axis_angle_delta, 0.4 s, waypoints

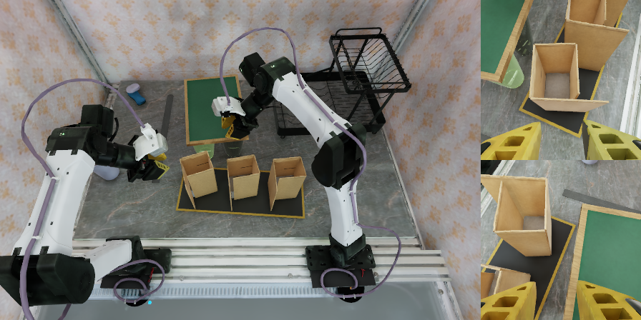R 328 25 224, -20 65 -73, 95 31 2, 33. L 214 195 238, 21 -67 -71, -95 -31 1, 33. Camera -131 -2 854, 49 -1 -87, -2 -100 0

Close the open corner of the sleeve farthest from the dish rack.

right position: -0.8 -0.6 1.2; rotation: 0.33 0.94 0.04 1.8; gripper: 3.4
left position: 0.1 -0.1 0.0; rotation: -0.88 0.37 -0.31 0.5; gripper: 3.4
